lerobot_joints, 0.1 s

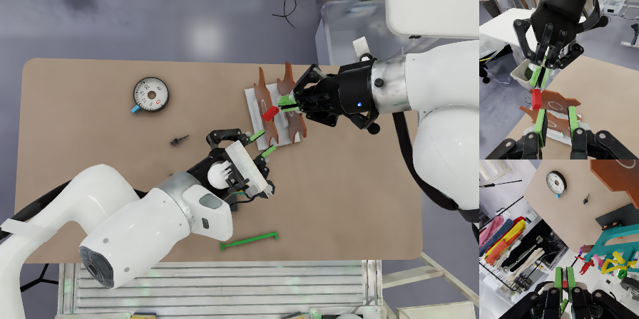R joints -49 50 91 -85 -8 115 69, 639 -123 374, -1 77 -64, -62 -50 -61, 3. L joints 49 20 -92 -115 30 176 -1, 558 -71 397, 54 -70 -46, -81 -59 -6, 25. Camera 476 10 1020, 8 -6 -99, 0 -100 6
{"right_j1.pos": -48.7, "right_j2.pos": 50.4, "right_j3.pos": 91.1, "right_j4.pos": -84.8, "right_j5.pos": -8.0, "right_j6.pos": 115.3, "right_j7.pos": 68.5, "right_grip.pos": 4, "left_j1.pos": 49.3, "left_j2.pos": 20.5, "left_j3.pos": -91.7, "left_j4.pos": -115.5, "left_j5.pos": 30.0, "left_j6.pos": 175.5, "left_j7.pos": -1.3, "left_grip.pos": 31}

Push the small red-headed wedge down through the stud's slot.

{"right_j1.pos": -46.2, "right_j2.pos": 51.1, "right_j3.pos": 89.5, "right_j4.pos": -79.7, "right_j5.pos": -6.6, "right_j6.pos": 108.1, "right_j7.pos": 70.9, "right_grip.pos": 0, "left_j1.pos": 54.3, "left_j2.pos": 12.7, "left_j3.pos": -95.5, "left_j4.pos": -118.8, "left_j5.pos": 30.5, "left_j6.pos": 180.7, "left_j7.pos": -5.9, "left_grip.pos": 31}
